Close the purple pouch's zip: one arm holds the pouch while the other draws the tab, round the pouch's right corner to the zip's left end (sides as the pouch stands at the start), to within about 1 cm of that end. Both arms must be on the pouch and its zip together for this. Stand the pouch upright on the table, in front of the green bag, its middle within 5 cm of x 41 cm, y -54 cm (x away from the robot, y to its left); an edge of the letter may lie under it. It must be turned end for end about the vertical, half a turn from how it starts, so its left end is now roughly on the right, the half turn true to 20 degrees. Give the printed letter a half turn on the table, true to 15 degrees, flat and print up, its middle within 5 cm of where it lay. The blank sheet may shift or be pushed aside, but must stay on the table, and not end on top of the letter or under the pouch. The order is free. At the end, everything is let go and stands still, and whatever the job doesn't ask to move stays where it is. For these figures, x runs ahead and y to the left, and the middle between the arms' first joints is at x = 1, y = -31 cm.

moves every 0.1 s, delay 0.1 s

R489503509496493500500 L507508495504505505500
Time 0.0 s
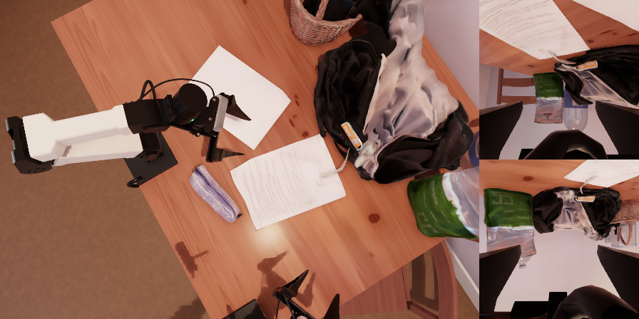C583 R545683201555538574421494561088 L500683287585550482518504598088

R477506517492486499500 L514516490508511510500
R471508522490483499500 L516519487511514511500
R472509521489484498500 L515518487511514510500
R481506514492490498500 L510512492508510507500
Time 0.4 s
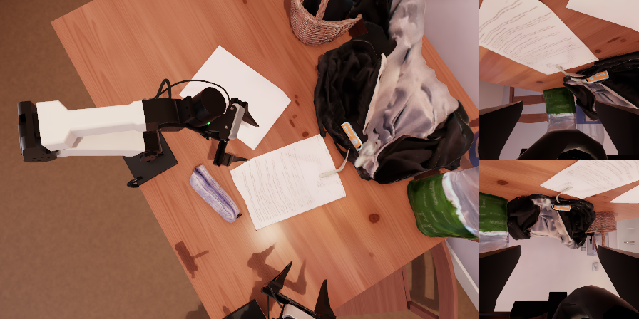C583 R534685209538546580410500543088 L506690282574563476532498595088

R481506514492490498500 L510513492508509508500
R477507518491488498500 L513515490509511509500
R481506515493490499500 L510513492507509508500
R481505515494490498500 L510513492508510508500
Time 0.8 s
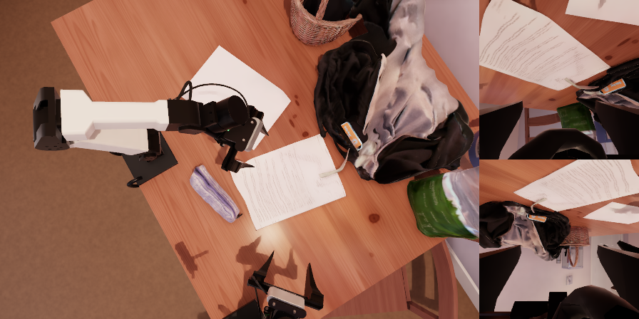C583 R526688214527553580405504530088 L510694280565572475543493590088

R477506519493487498500 L512515490509512509500
R481505516494489498500 L509514492507510508500
R479504517494488498500 L509515492507510508500
R474505520492486499500 L512516490509511510500
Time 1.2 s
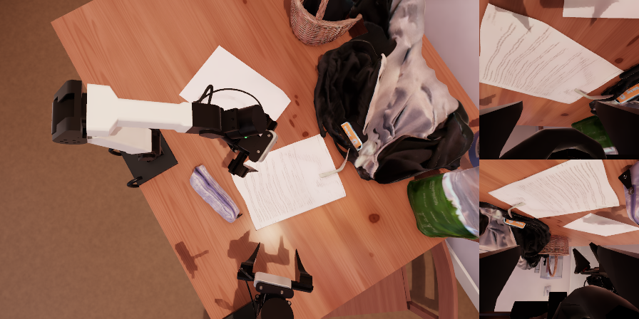C583 R518690220517560578401507515088 L514699277554580474555490583088

R479505516494489499500 L509514491507509508500
R478505516494488499500 L508514492507510509500
R474506520492485499500 L510517490509512511500
R478505516494488499500 L508515491507510509500
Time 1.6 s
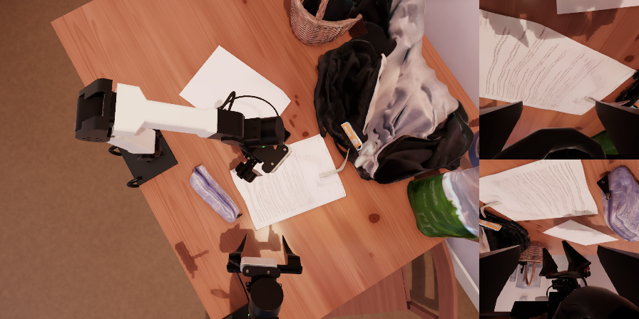C583 R510692227506567574400510499088 L519704273542588477566489574088

R478505516494487499500 L506516492507510509500
R474506519492485499500 L510516491508511510500
R478507516493488500500 L507515491507509509500
R477507514493487499500 L506516492507510510500
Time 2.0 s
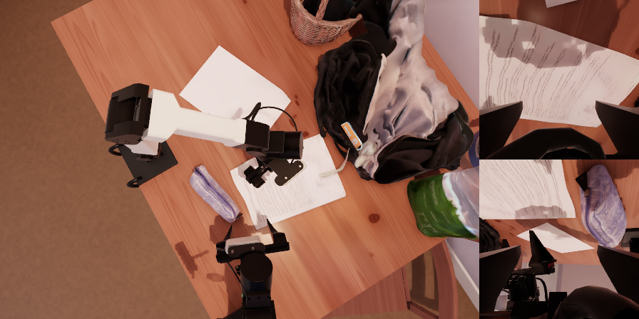C583 R501694234495573568402510482088 L523709270529594481576489564088

R473507518491485499500 L510517491509512511500
R477507514493487499500 L507516492507510510500
R477509513492487499500 L505516492507510511500
R474509516491486499500 L507517491508511512500
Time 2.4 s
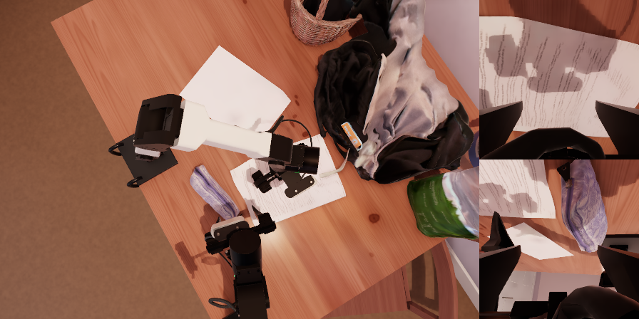C583 R492696241485580559407509464088 L528714266516598488585492552088

R478508513492488500500 L505516492507509510500
R481508510493489500500 L501514494506509510500
R482507510493489499500 L502512495506508509500
R481507509493489499500 L502513495506508509500
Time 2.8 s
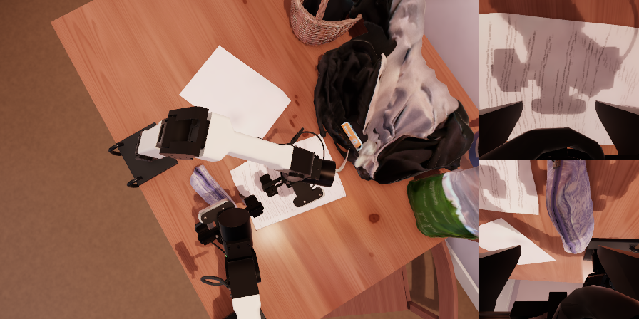C583 R485698247479584550412506452088 L532718264507600494590496543088

R485507506494491500500 L499511495505507508500
R490506503495494500500 L498508498503504506500
R492506502495494500500 L496506500502502505500
R492505503495493500500 L495504500501501504500
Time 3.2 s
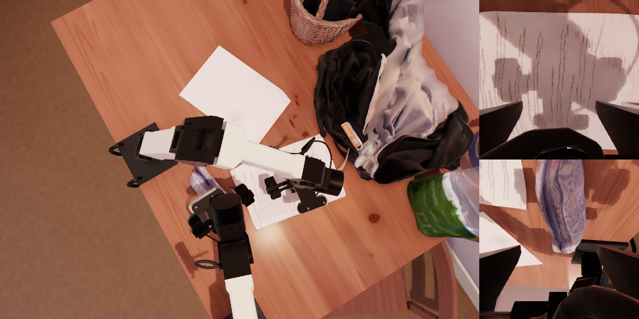C583 R480699250475586544417504444088 L534721262501600499593499537088

R491505502495493500500 L495504500500501503500
R492505501495493500500 L495504499
R492506501495493500500 L496504499
R492506501495493500500 L497503499
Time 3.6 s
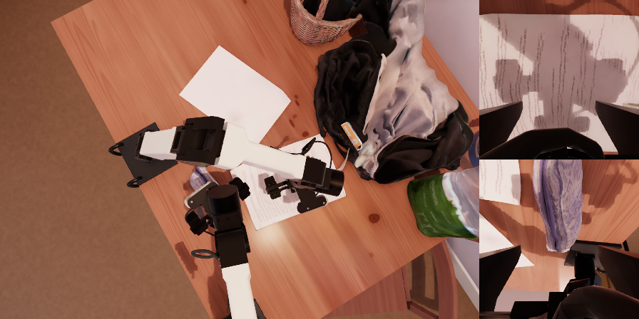C583 R477700252472588538422502438088 L533721263500600500593500536088

R494505500495494500500 L498502499
R496504498496496500500
R498504497497498501500
R499504497
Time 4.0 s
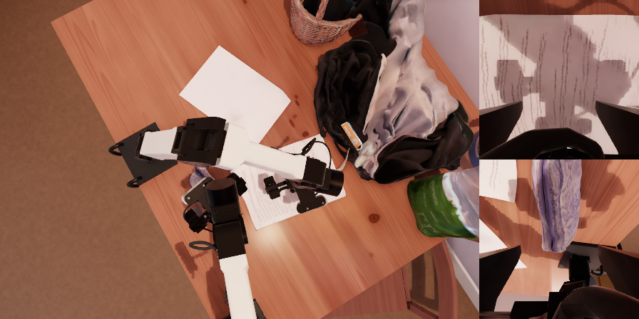C583 R476700253471589534425501434088 L533722262499600500593501536088

R499504498
R499504498
R499503498
R500502499
